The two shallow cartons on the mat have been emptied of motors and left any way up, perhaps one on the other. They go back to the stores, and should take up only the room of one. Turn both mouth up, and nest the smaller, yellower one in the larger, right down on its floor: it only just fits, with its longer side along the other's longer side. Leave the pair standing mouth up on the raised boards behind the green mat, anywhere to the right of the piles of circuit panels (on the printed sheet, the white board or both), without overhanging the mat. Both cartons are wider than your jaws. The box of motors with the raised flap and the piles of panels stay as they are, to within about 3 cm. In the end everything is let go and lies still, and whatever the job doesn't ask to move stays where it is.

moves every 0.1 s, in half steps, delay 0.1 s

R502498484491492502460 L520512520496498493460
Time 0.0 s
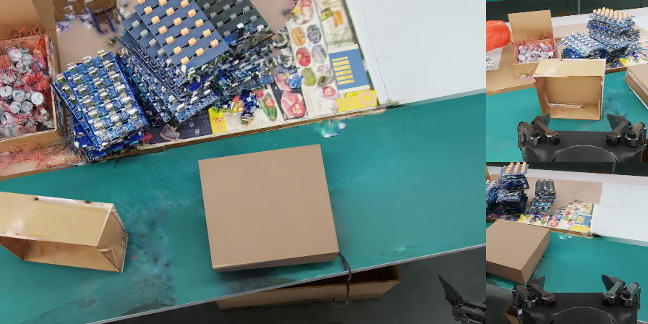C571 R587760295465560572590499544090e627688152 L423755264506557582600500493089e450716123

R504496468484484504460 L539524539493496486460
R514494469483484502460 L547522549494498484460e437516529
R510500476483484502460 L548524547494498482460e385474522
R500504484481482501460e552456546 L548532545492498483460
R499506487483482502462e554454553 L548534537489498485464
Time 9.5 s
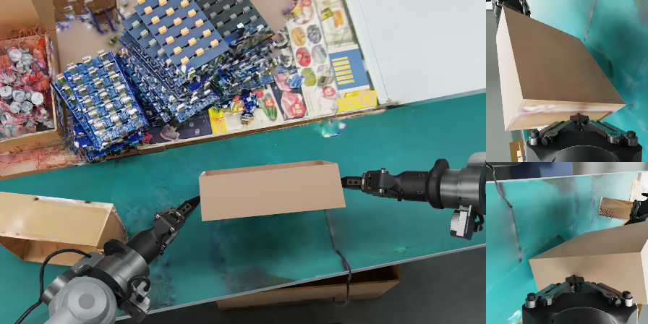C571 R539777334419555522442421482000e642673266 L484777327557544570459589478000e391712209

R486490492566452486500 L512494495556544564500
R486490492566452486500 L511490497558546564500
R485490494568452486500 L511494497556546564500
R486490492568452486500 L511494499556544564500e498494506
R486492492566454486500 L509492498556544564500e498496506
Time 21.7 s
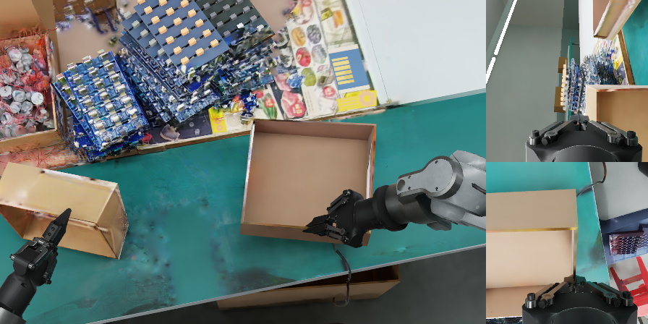C571 R526781313436577501491494401004e639674269 L432758317544510589503599487000e382691185

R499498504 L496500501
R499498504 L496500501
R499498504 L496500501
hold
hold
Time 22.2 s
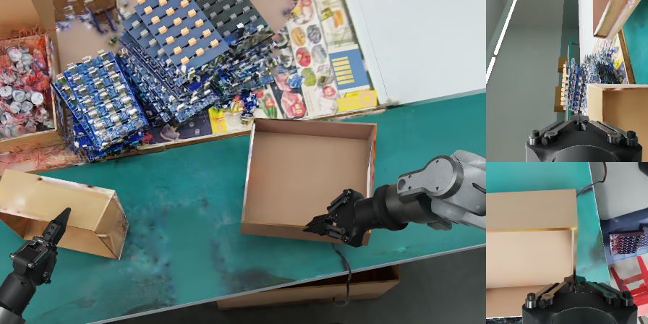C571 R526781313436577501491494401004e640673268 L432758317543510590503599487000e381690184

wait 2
R522492520500512500496 L486498476507504498500
R541484540502524501496 L473496452515506498500
R547484541502526501496 L466508446512504501500
R545486541499526502496 L462524461513506499540
R548486545499528502496 L451532475517508498540
R545488543500524500496 L451540483513504499537
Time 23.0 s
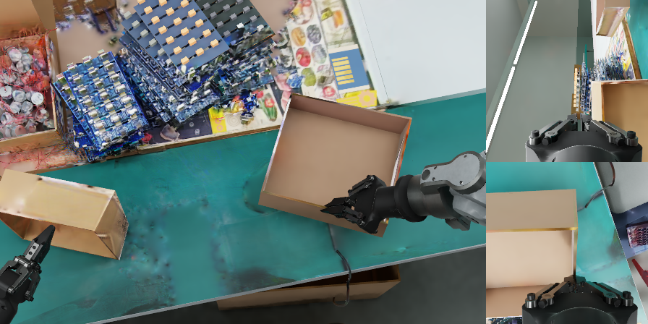C571 R535778322437576514472494404004e644673263 L426757308549497587505600501017e382691184

R541490548500526500496 L448546493513504499517
R539490558500530500496 L447548499517506498505
R535492550500524500496 L450546503512502501500
R526496552500522500496 L468528504
R525498562501526498496 L489508501
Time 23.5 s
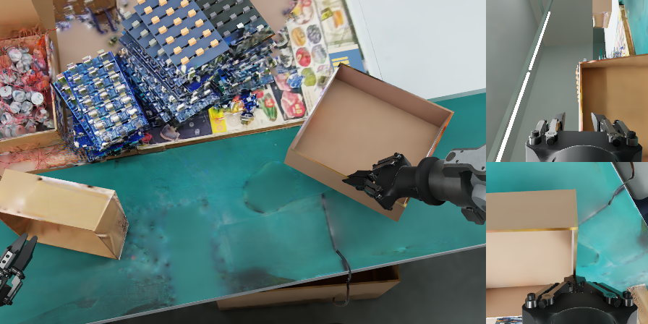C571 R544775335441576528451494413004e646672259 L414766307552486584506599512043e386704188

R520498557501524498496
R508500556500522500496 Le504508493
R504502565500524500496 Le504510493
R501502566498522499496
R495504567498520499496
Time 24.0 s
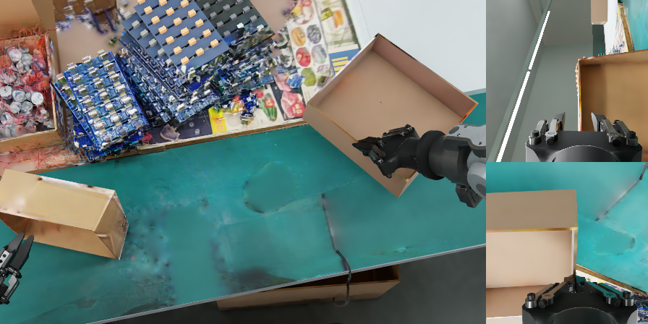C571 R549774354451576542431494428004e643673264 L414767307552486584506599513043e386705188

R492506570500520500496
R486506571500520500496
R487506542500512500496e473498534
R485506544500512500496e470498536
R487508557499516498496
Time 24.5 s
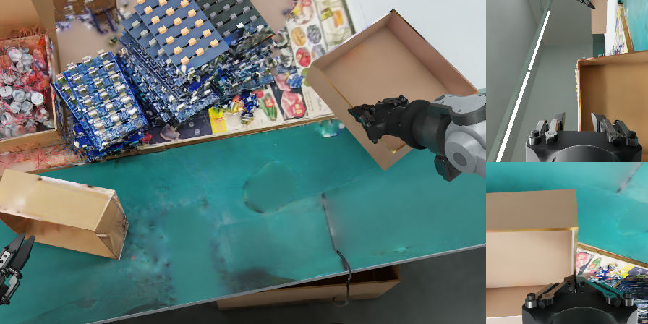C571 R548775369458576549420494441004e636675273 L414767307552486584506599513043e386705188

R481506572501518498496
R481504543500510500496
R481508543500510500496
R485508558500516500496
R480506571500518500496
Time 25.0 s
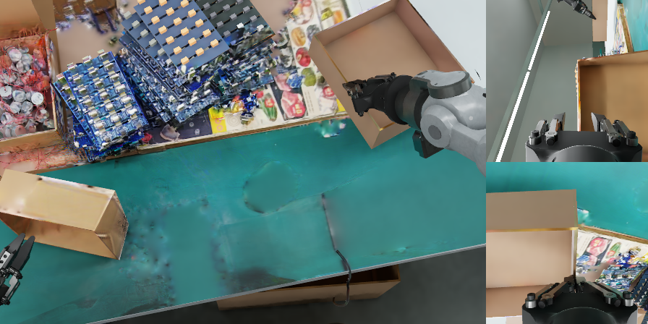C571 R546776382465576554413494452004e629676280 L414767307552486584506599513043e387705188

R480506544500510500496
R480508544500510500496
R484510556498516499496
R480508571500518500496
R478506544500510500496
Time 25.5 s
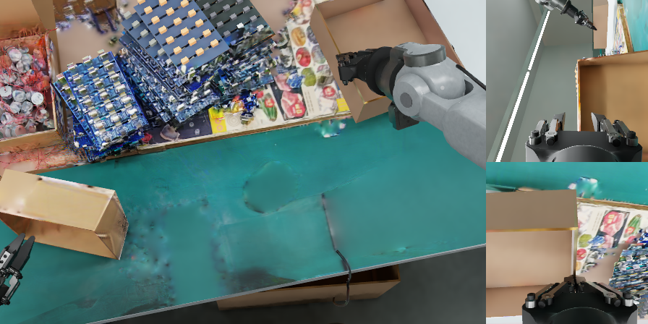C571 R543777399474576559406494466004e616679289 L414767307552486584506599513043e387705188

R481512543501512498496e449508528
R484518554498516499496
R481518557501514498496
R484516539501510498496
R487526519
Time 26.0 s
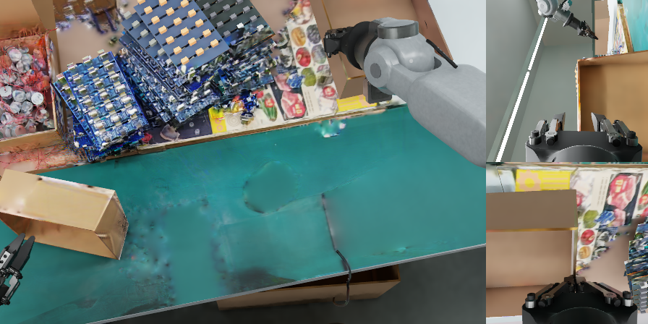C571 R540779411482576562403495478004e604683295 L414767307552486584506599513043e387705188

R491534510
R495536505
R496532501498502499496
R496526499
R496522499
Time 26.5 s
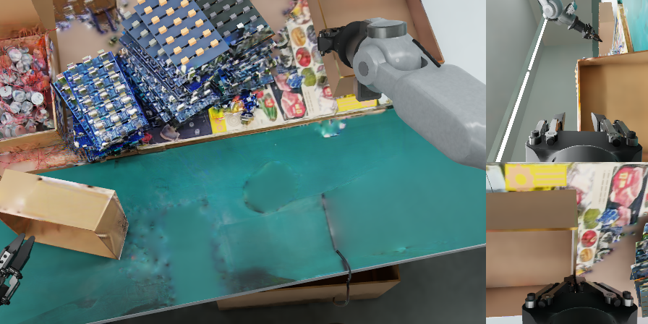C571 R540785413482576562402494479004e599686296 L414767307552486584506599513043e387706187

R496518501
R496512499 Le504508493
R497512497 Le504508493
R499514498
R499518498
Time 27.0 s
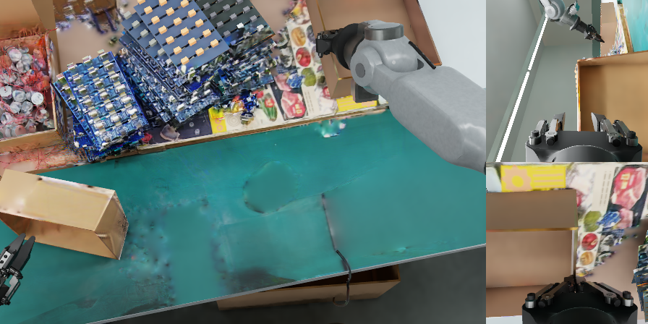C571 R539787414482576562402494480004e597688297 L414767307552486584506599512043e387706187

R499516498
R497512495501500498522
R499508496500500500522
R498508493498498499519
R498508493498498499506
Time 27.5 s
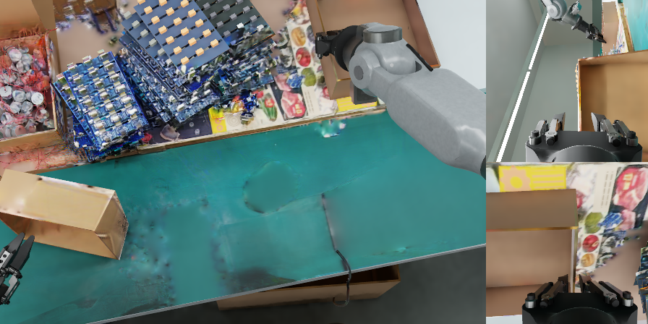C571 R539789414483576562402494480021e596689297 L414767307552486584506599513043e387706187

R501506496
R501504498
R499504498
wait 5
R505478483 L511498519
R510458468 L522496537
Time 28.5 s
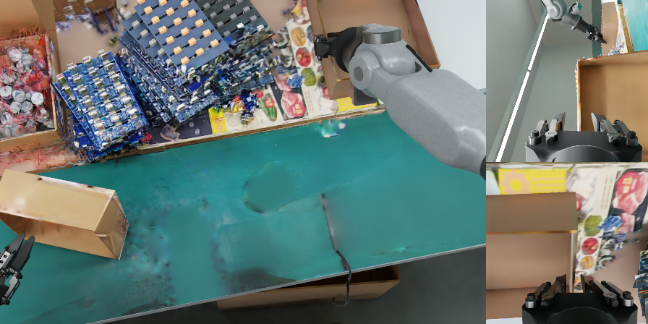C571 R539789412483577562402495479024e598688296 L414768308552487585506599512043e387707187

R514448469 L524488541
R512462487 L512488526
R506468491 L507490520
R504468491 L509492521
R504466493 L511492521
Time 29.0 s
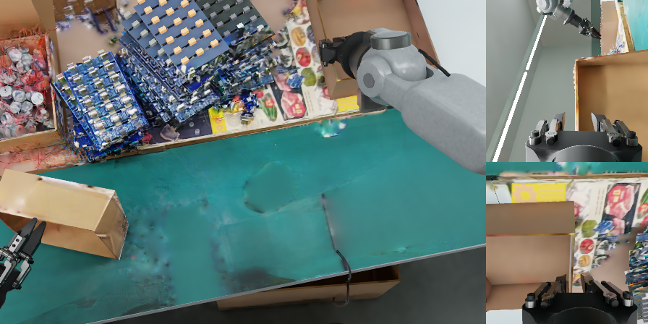C571 R541781406483577561402495479024e606683294 L419767314552487584506599512043e388709189

R505470495 L510492519
R505476495 L506492516
R503480497 L503492513
R503482497 L503494511
R502482499 L503494511
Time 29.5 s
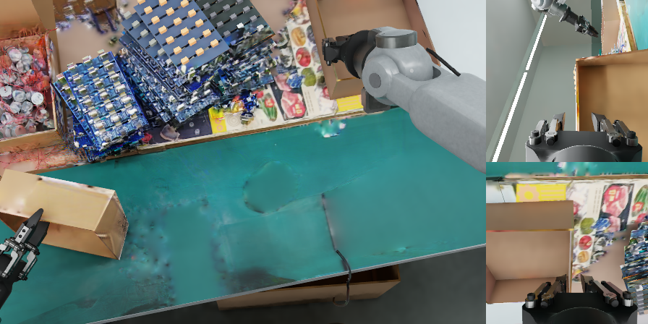C571 R541777404483577562402495479024e609681293 L420766317552487584506599512043e389710191

R504482499 L503494513
R502482499 L501494513
R502484499 L500494508
R502488501 L498496506502500499460
R501492502 L497496503502500499460
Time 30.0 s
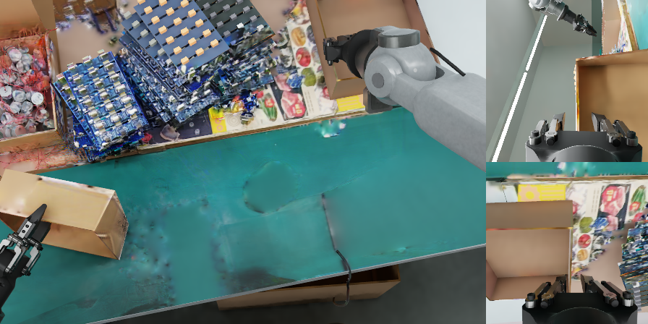C571 R542775403483577562402495479024e611680292 L421766319552486584506599512032e389711191

R501494502 L498496501500500500468
R501494502 L498496501500500500488
R501496502
hold
hold
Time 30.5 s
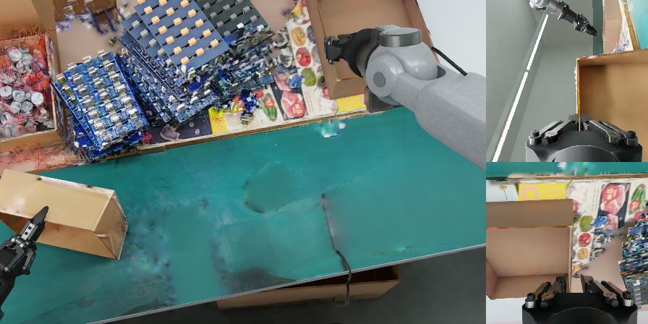C571 R542774404482577562402494479024e611680292 L421766319552486584507599512004e389710191

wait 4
L509470498496500501497
L518442494491502502497
L520436493493502502497
L548466498482502506497
L572494502469504508497
L585494506465506507497
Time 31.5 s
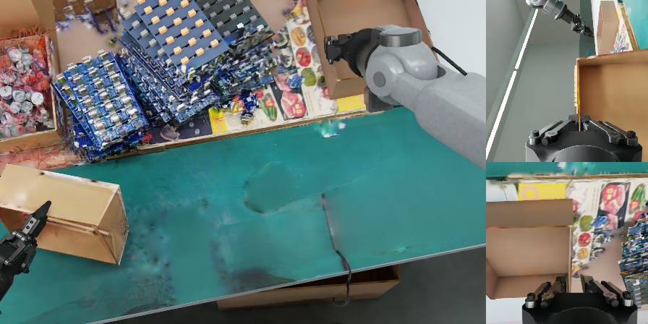C571 R542774404482577562402494479024e611680292 L426758319552499585503600499004e384700187

L582494509465506507497
L582496509465504507497
L580498510466504510497
L581500513466506510497
L578502518467504508497e509538527
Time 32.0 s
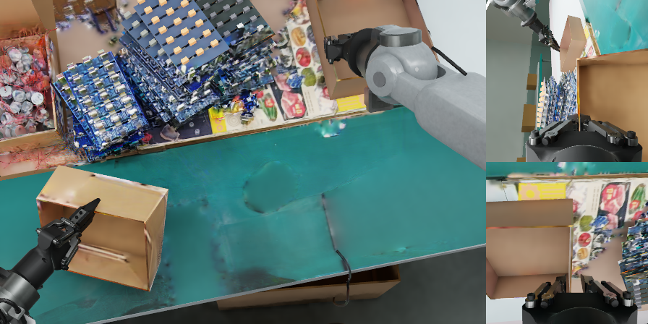C571 R542774404482577562402494479024e611680292 L445762321553533578494594465004e382694188

L550496515481502503497e510532517
L547500516483502504497
L552522515469502508497
L550502515481504503497
L544506520482502506497
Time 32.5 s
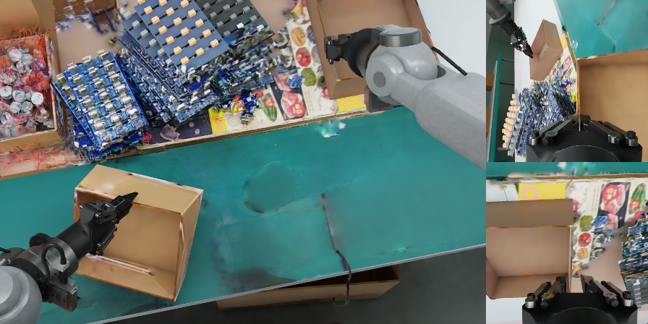C571 R542774404482577562402494479024e611680292 L460764326553554566488582444004e386704198

L548528521471502509497
L551512519479504503497
L535518524480500505497
L541534525471500509497
L546522522478502507497
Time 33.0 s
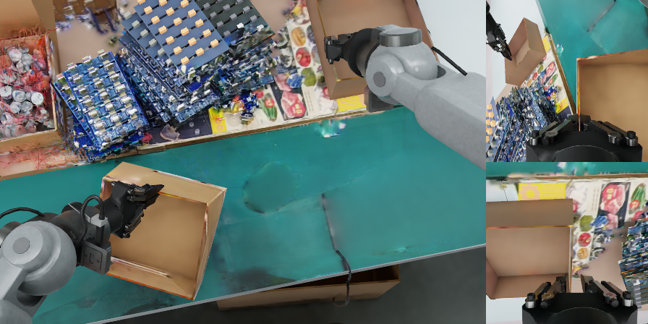C571 R542774404482577562402494479024e611680292 L472772330550571550482565426004e393712214

L536522528480502507497e546530572
L538536528471500509497e557530585
L542526529476500504497
R487502480502492499519 L536528530478500507497
R475504461503482497519 L538540528471500509497
